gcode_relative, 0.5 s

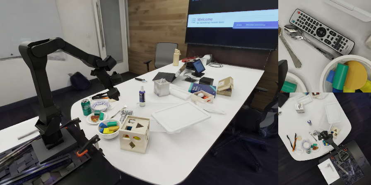R 372 46 254, 42 -2 -91, -37 -92 -15, 86. Camera -58 -579 638, 64 63 -45, 69 -72 -2

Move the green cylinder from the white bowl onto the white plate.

G91 G1 X-49.1 Y13.0 Z-106.6 A-2.4 B12.0 C-12.9 S86.0
